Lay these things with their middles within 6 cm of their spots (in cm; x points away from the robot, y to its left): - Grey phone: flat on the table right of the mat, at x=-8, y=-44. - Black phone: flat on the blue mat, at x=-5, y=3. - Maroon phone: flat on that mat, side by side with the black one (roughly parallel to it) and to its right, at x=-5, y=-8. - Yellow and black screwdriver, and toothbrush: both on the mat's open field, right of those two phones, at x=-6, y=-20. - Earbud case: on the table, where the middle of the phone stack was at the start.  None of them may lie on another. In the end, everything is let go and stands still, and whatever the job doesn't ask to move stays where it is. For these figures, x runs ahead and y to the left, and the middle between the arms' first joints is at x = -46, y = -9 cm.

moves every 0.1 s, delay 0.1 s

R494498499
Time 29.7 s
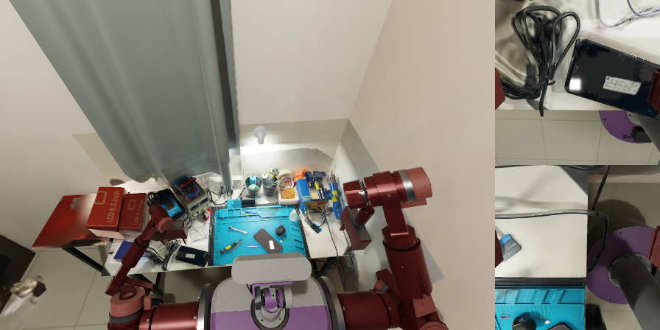C547 R605753360499600500505500400093e562605324 L401765367499600500600501505092e360747313

R490495498
R479491495e493489476
R469487492e489487466
R459482490
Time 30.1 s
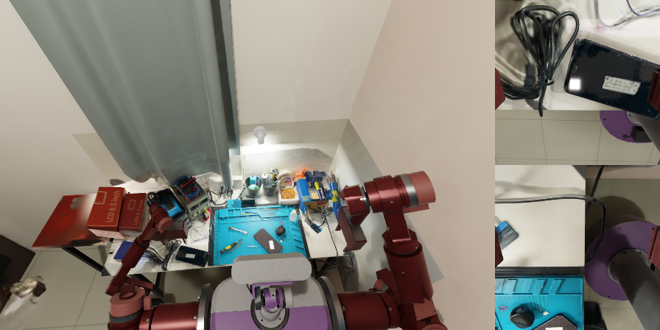C547 R598750359498600500505500400093e559603318 L402765367499600500600501505092e360747313

R452480488
R458483490500500498500e484493453
R465485492e499489463
R475489495
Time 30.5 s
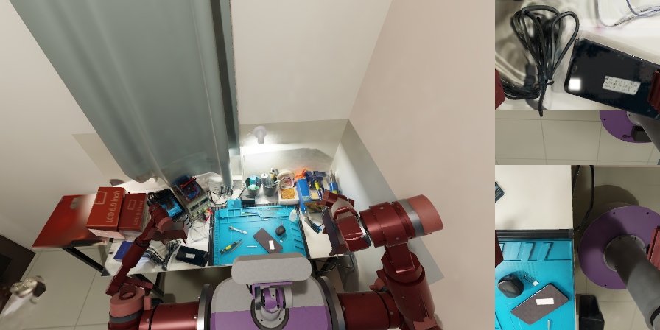C547 R579743352500600499505499400093e551600299 L402765367499600500600501505092e360747313

R486494497
R495498499e506495495
Re509495500
hold
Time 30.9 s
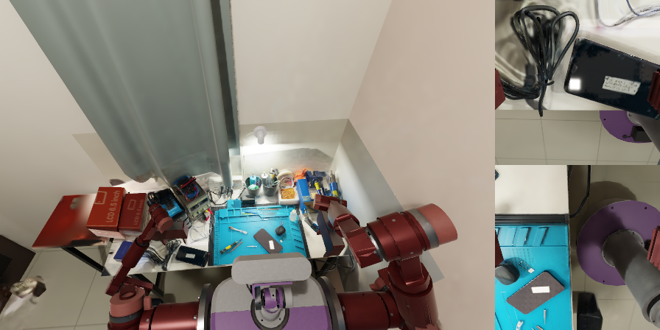C547 R573740350500600499505499400093e552598293 L402765367499600500600501505092e360747313

hold
hold
R499500503501501500500e502499501
R493502509503504502500e502499503
R486504517504508504500e502500507
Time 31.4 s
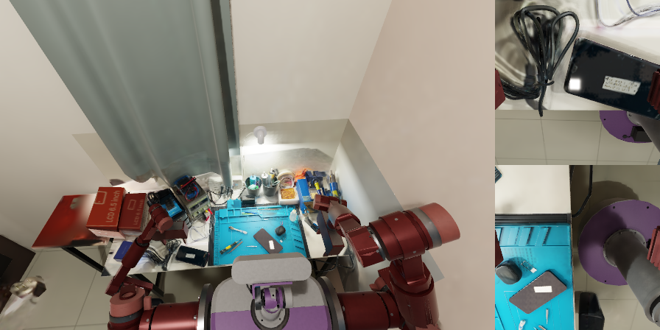C547 R573741351499600500504501400093e553598294 L402765367499600500600501505092e360747313

R479505525506512505500e502501511
R472507532508515507500e503501513
R467507538509519510500e503502517
R463506543509523512500e504502519
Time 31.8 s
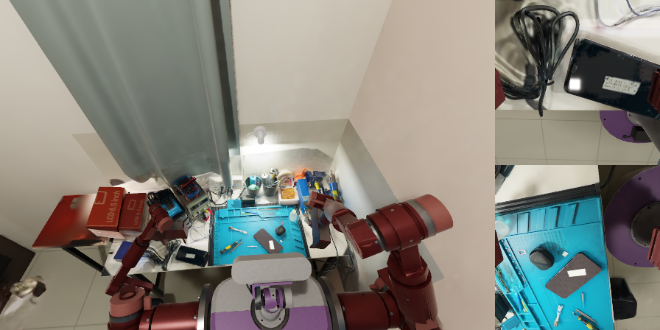C547 R562743363491599512482510402093e554598298 L402765367499600500600501505092e360747313

R460505546509527513500e505503521
R459504548508531515500e505504523
R460502549507534517500e505506525
R463502550506537519500e506507527
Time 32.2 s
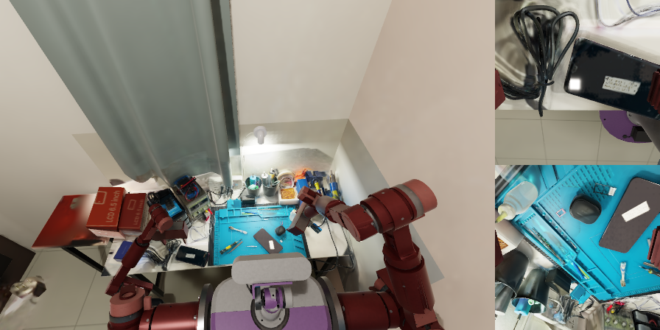C547 R544744384479593531439512422093e555600308 L402765367499600500600501505092e360747313

R467502548505540521500e507508529
R473503544502542522500e507510529
R478505539500544522500e507511529
R484508533498547522500e507513530
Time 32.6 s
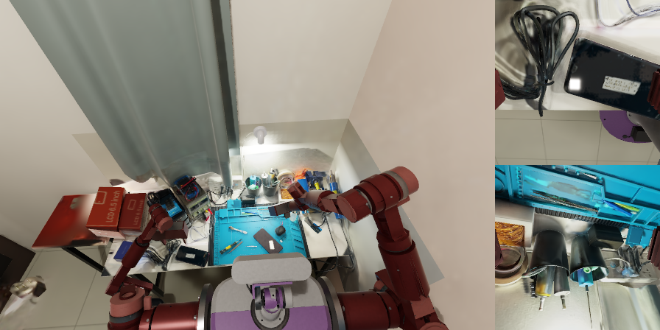C547 R530745404476583550404488474093e557604320 L402765367499600500600501505092e360747313

R490512525496548523500e507514529
R495517517494549523500e502517526
R497521507492547520500e505517527
R499525497490549520500e507518527
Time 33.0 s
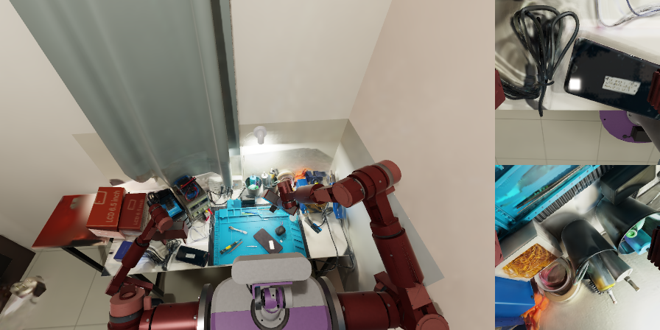C547 R525750414490582557422458546093e560610332 L402765367499600500600501505092e360747313

R499527488489549518500e507519526
R497528480487546516500e507519525
R495526473486544514500e508519523
R493524467485543512500e507518521
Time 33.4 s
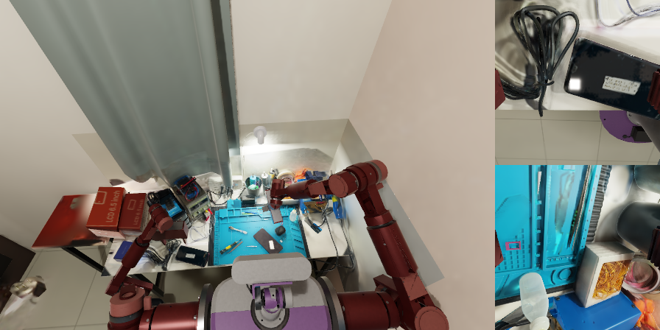C547 R525762408505591542488459590093e562618343 L402765367499600500600501505092e360747313

R489521464484539510500e506518519
R487517464485535508500e506517517
R486513465485532506500e505516515
R485509467486527504500e504515513
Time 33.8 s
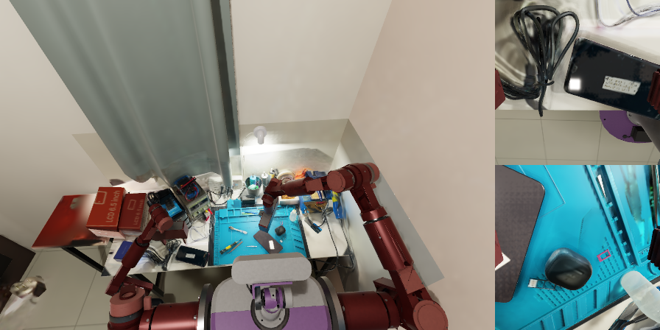C547 R520770393509598515546482587093e565625351 L402765367499600500600501505092e360747313

R486506471488522503500e504513511
R488503477490517502500e503510508
R491501484493512501500e502507506
R495500491496507501500e502504503
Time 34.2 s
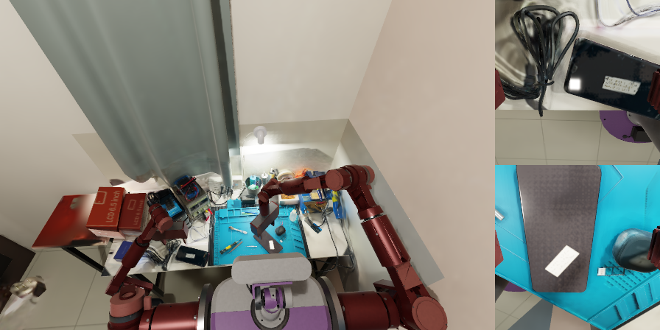C547 R516772383508600497570497571093e566630355 L402765367499600500600501505092e360747313

R499500496498503500500e501501501
hold
hold
hold
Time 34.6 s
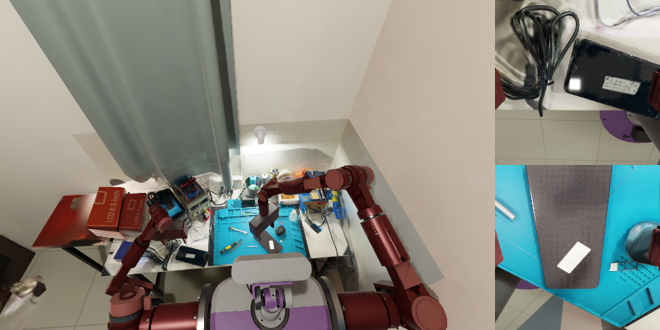C547 R514772380507600493574500567093e566631356 L402765367499600500600501505092e360747313

hold
R501504498
R502509496
R504516492
R505522490
R505525490e504516510
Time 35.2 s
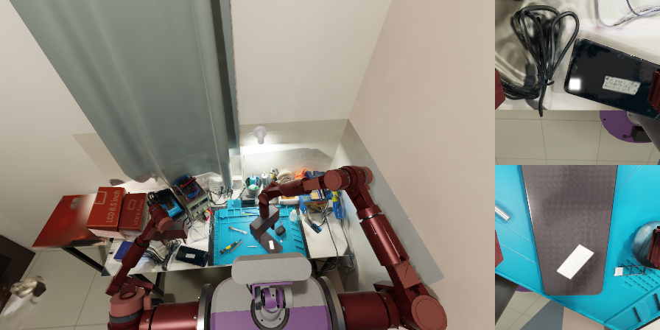C547 R515777379506600493575500566093e566634357 L402765367499600500600501505092e360747313

R505526490e505518512
R503521493
R502514497
R501509498
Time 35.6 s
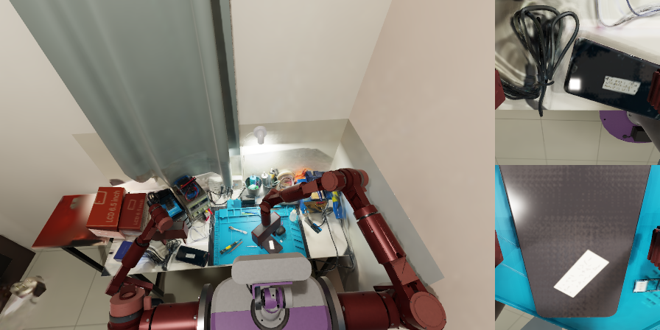C547 R517786375506600493575500567093e566639361 L402765367499600500600501505092e360747313

R501506499
R500503500500500500464e506505504
R500500500500500500464e506503504
R501500500500500500482
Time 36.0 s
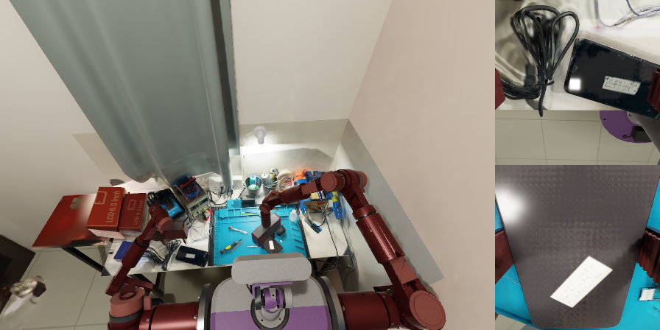C547 R517788375507600493575500567075e566641362 L402765367499600500600501505092e360747313

R500500500500500500482
R500500500500500500482
R501497500
R500494500
R500485499
R500476500
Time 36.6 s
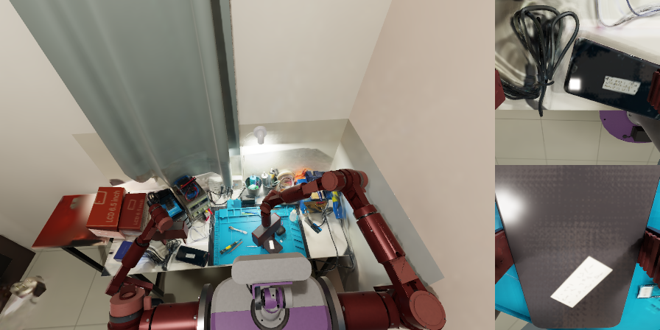C547 R517787375507600493575500567075e567640362 L402765367499600500600501505092e360747313

R500472501e514484497
R500471501e515485497
R500478501
R500485501
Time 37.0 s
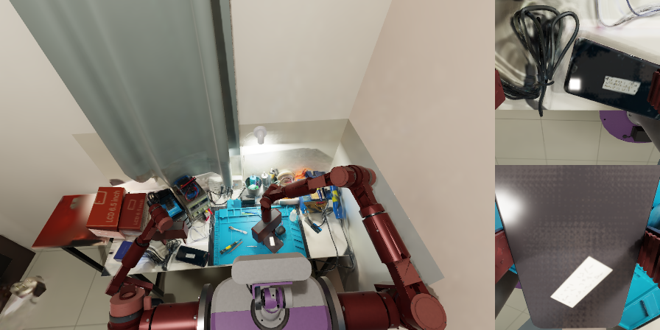C547 R517776375507600493575500567075e572634360 L402765367499600500600501505092e360747313

R500492501
R500498500
hold
hold
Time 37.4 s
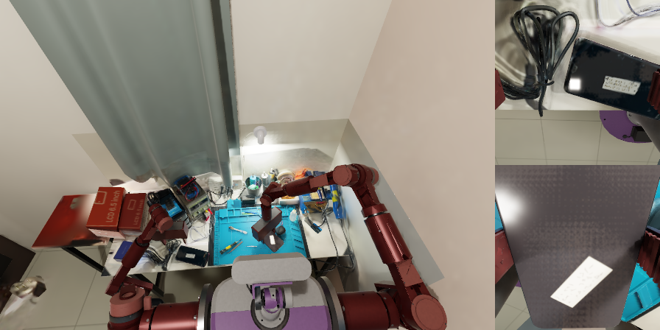C547 R517773375507600493575500567075e573632359 L402765367499600500600501505092e360747313

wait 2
R501500499e501499500
R505502494498500500490e500498499
R510504488496500499490e498496497
R516505482495501499490e497495496
R520506478494501499490e497493494
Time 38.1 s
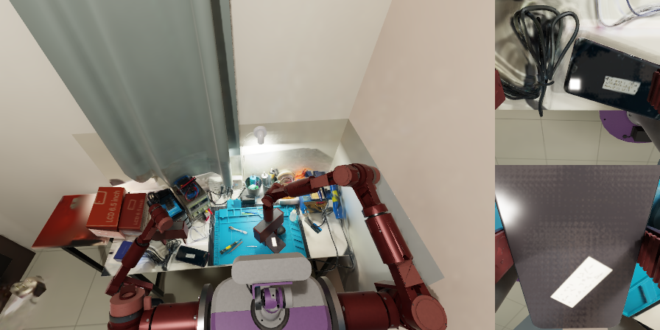C547 R520774371507599489575502566075e572631359 L402765367499600500600501505092e360747313

R524507476493502498490e496493493
R527507476493503498490e495492492
R529506476493505499490e495491491
R531505478493507499490e496490490
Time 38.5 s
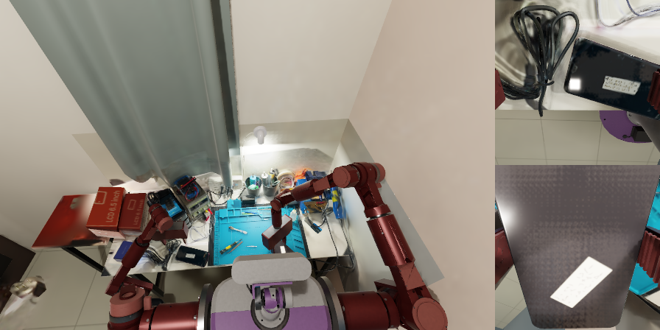C547 R531777361509597478577508564075e571627355 L402765367499600500600501505092e360747313

R533504481495508499490e495490490
R535503485496510499490e496489489
R536501490498512499490e496489489
R537500495500513499490e496489488
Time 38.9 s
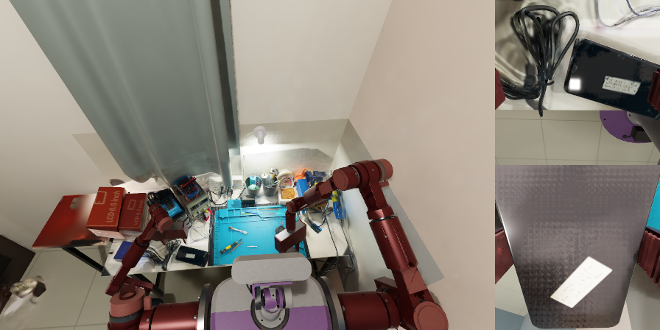C547 R544778354507595470583511555075e569624352 L402765367499600500600501505092e360747313

R538499499501513499490e496490488
R539498504503514499490e496490488
R539496508506514499490e497490488
R540494511507514498490e497491489
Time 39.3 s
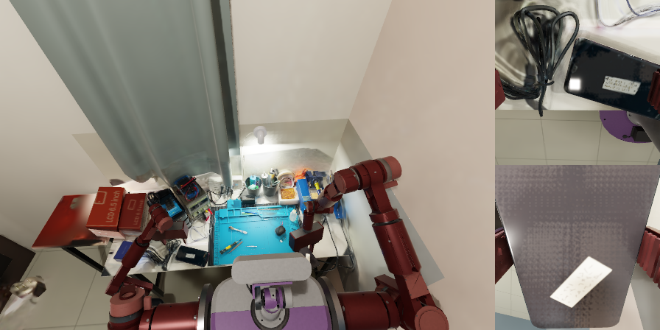C547 R562778355501596472593509536075e567619346 L402765367499600500600501505092e360747313

R540493512507514498490e497492490
R538493512507512498490e498493491
R536492512507511497490e499494492
R532492510507510497490e499495493
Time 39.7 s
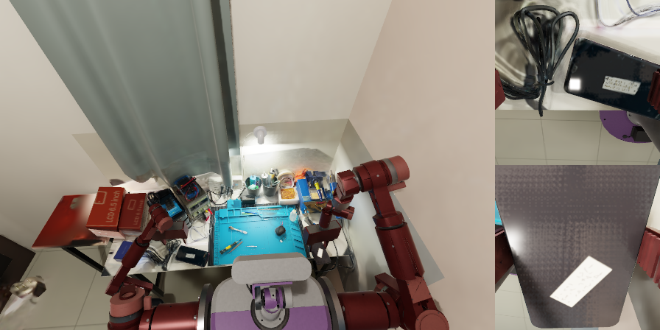C547 R579775360499598482598504519075e567616342 L402765367499600500600501505092e360747313

R526493507506508498490e499496494
R519494505504506498490e499497496
R511496503502503499490e500499498
R504499501e500500500
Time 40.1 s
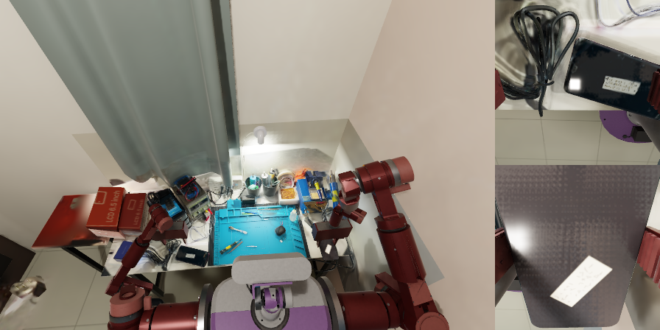C547 R589772364501599490600500509075e566614340 L402765367499600500600501505092e360747313

hold
hold
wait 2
R501504499
R500508500
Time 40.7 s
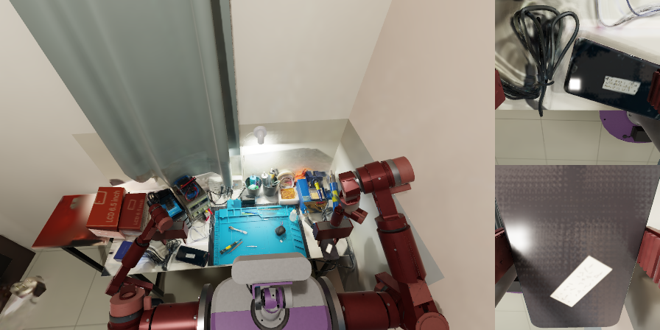C547 R589772364501600490600500508075e567614340 L402765367499600500600501505092e360747313

R500516500
R500523500e527509521
R500527499e531513524
R500528499
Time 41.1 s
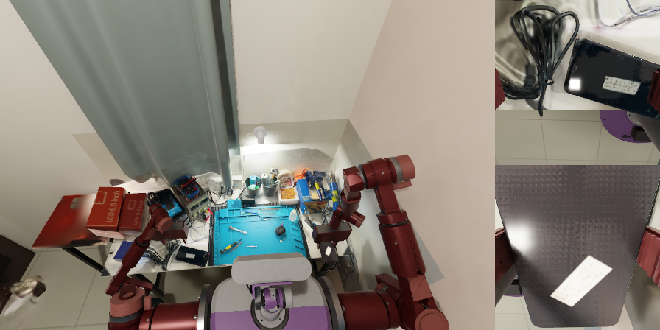C547 R590780364501599490600500508075e573618347 L402765367499600500600501505092e360747313

R500522498
R499516498
R499510499
R500506500
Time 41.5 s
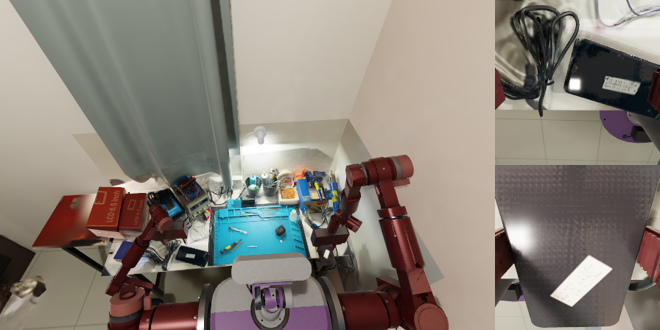C547 R590789363501599490600500508075e578623354 L402765367499600500600501505092e360747313

R500503500500500500514
R500500500500500500512e506499501
R500500500
R500500500
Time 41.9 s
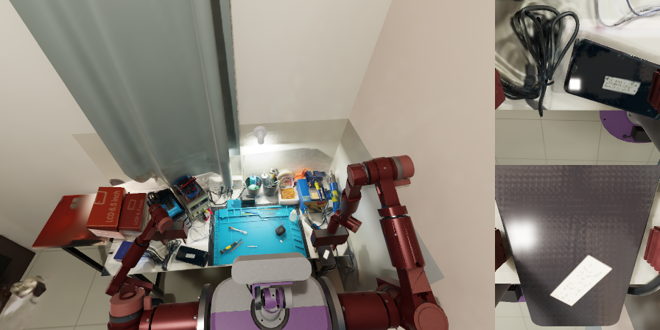C547 R590789363501599490600500508088e580624355 L402765367499600500600501505092e360747313

hold
hold
R500497500 L506499499500503500460
R500494500 L512498499500506500460
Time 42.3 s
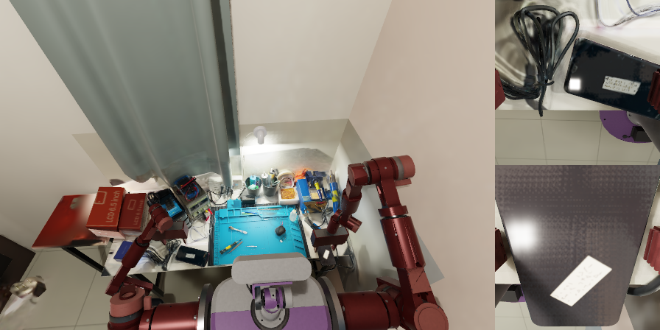C547 R590789363501599490600500508088e580624354 L402765367499600500600501505081e360747314

R500485501 L524499498500512500462e494486512
R500478502 L534500497500518500476e494482517
R500475502 L543501496500523500492
R500474502 L553504495499527499500
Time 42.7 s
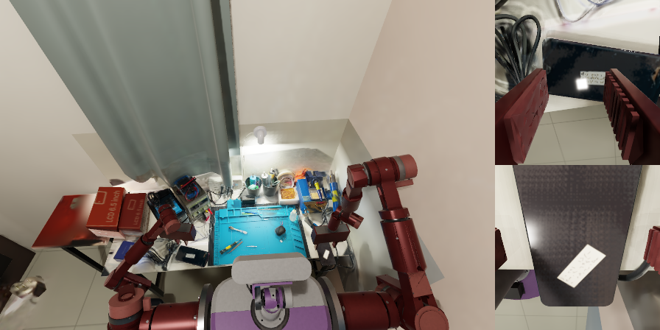C547 R589782365500599490600500508088e577619350 L414765366499600500598501483034e360743320

R501480501e500484485 L556508495499528499500e520492526
R501486501e506488490 L555511495500528500500e519489526
R500493500 L553515495501527500500
L554518495500526499500
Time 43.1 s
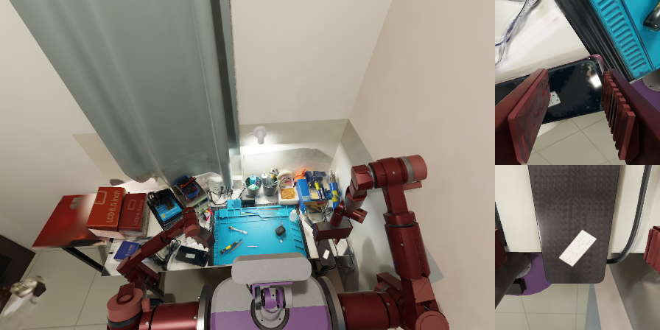C547 R590775365501600490600500508088e576613344 L438769365500600499582500443032e370741330

L546517495500523500500
L538515496500519500500
Re509498501 L526510498500513500500
Re511498502 L516506499500508500500
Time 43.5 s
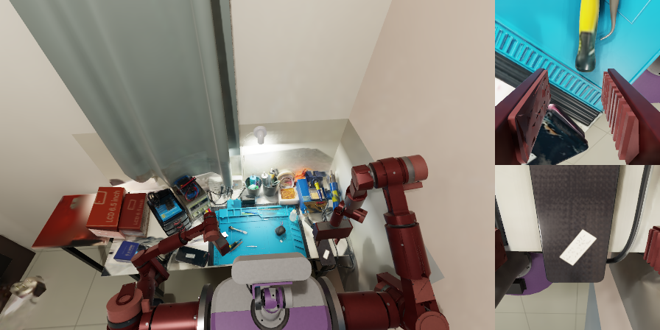C547 R590775365501600490600500508088e576613343 L456776364500600499559499420032e380741336

L507503499500503500500
hold
hold
hold
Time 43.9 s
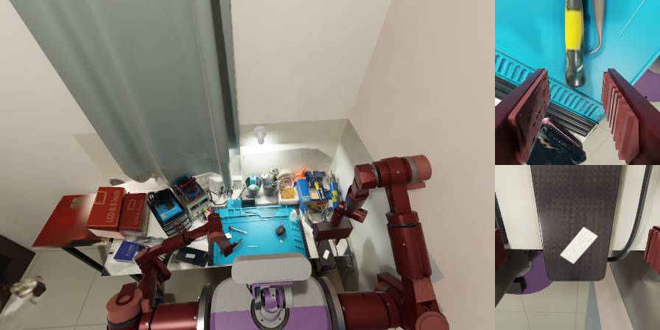C547 R590775364501599490600500508088e578613344 L459777364500600500556500417032e382741337

L502502502
L505505504
L507510505
L509513506500499500500
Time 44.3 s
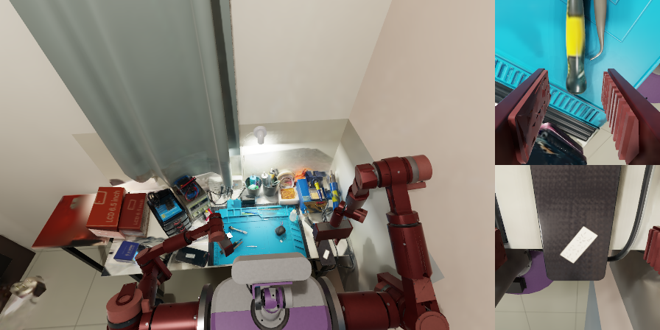C547 R590775364501599490600500508088e578612344 L460779365500600500556500417032e383741338

L509515506
L508517505500498500500
L504515502
L501512500
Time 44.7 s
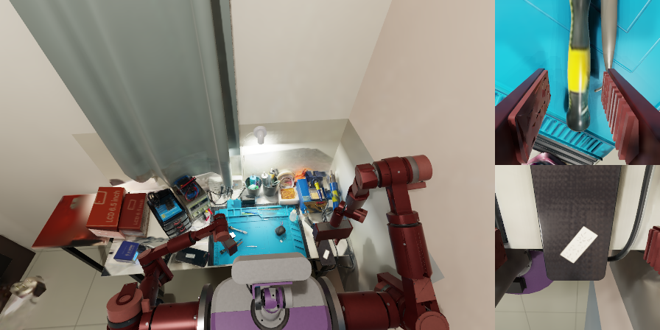C547 R590775364501599490600500508088e578612344 L463785367500600500558500418032e385743337

L500508500e501507494
L500504500e502506495
L500502499500500500468
L500501500500500500468
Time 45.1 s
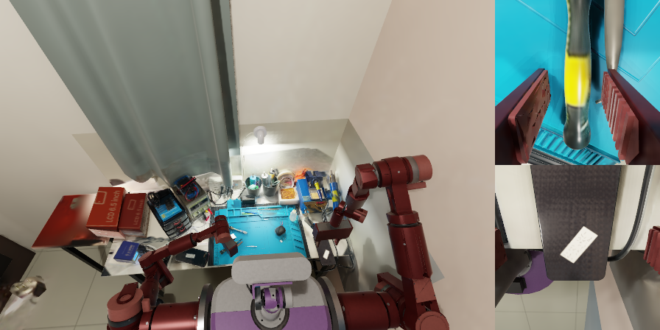C547 R590775364501599490600500508088e578612344 L464788367500600500558500418024e386744335

L500500500500500500484
L500500500500500500484
L500500500500500500484
L500497500
L500495500
L502488500
L503482500
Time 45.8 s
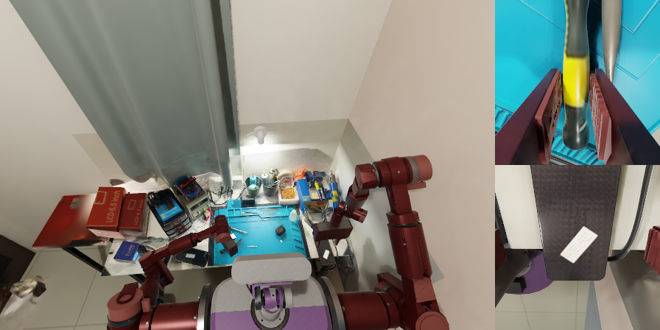C547 R590775364501599490600500508088e578612344 L464787367500600500558500418017e386744336

L504479500
L504478500
L503483500
L503489500
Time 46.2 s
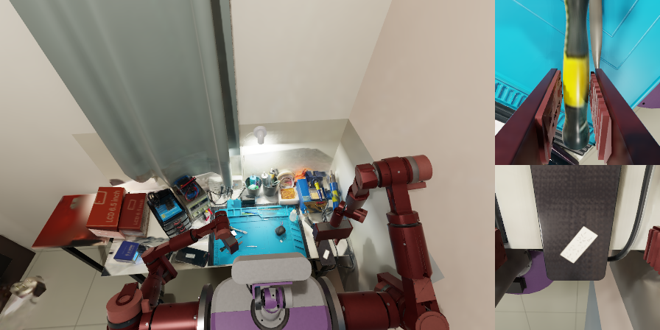C547 R590775364501599490600500508088e578612344 L465778367500600500558500418017e389742339

L502495500
L501498500
hold
hold
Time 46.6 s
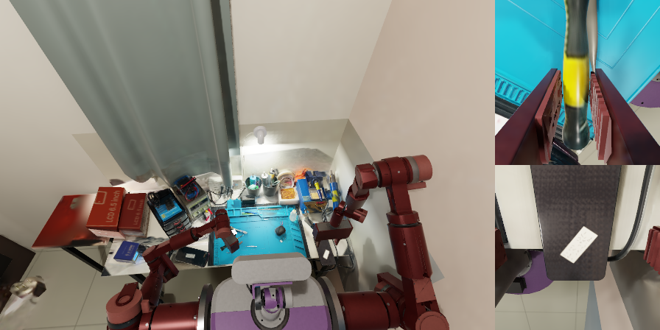C547 R590775364501599490600500508088e578612344 L466776367500600500558500418017e391741341

hold
L506498500500499500490
L512496499500498500490
L526491497500495499490
L538487496500492499490
L550487495500491500490
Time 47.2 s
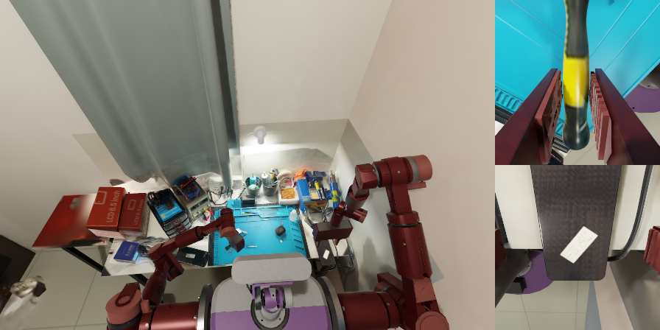C547 R590775364501599490600500508088e578612344 L474773367501600500563499422017e398740343

L557488494500490500490
L560491493500489500490e551482512
L561494493500489500490e549479510
L561498494500489500490
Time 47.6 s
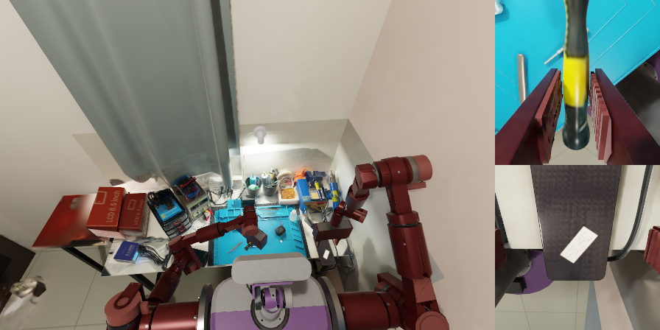C547 R590775364501599490600500508088e578612344 L498769365500600499576499435017e420735348

L561503494500489500490
L558508493500489500490
L556511493500490500490e542480497
L545517494500492500490e530481499
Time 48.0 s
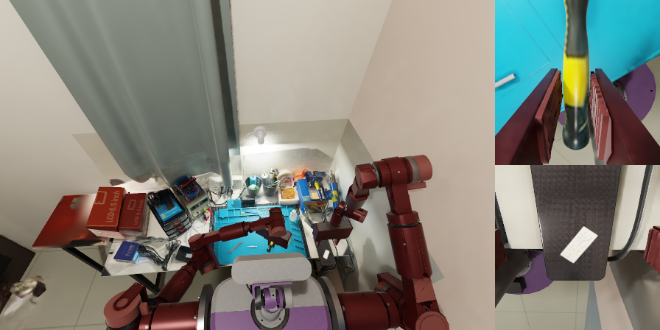C547 R590775364501599490600500508088e578612344 L524772364500600499586499450017e440729348

L533521497501494500490
L520524498500497500490
L509524499500498500490
L503520499
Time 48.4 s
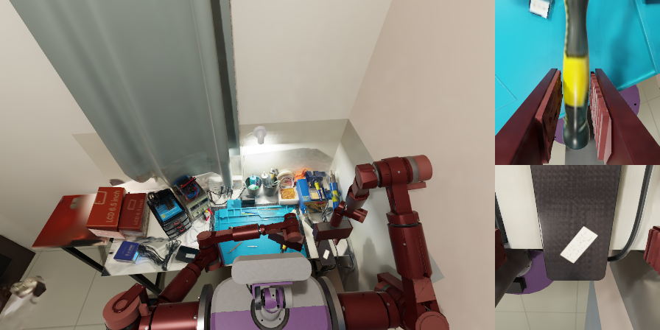C547 R590775364501599490600500508088e578612344 L537781363500600499590499456017e449723348

L500517500e496497504
L500511500e496492507
L499505501
L500502500500500500514
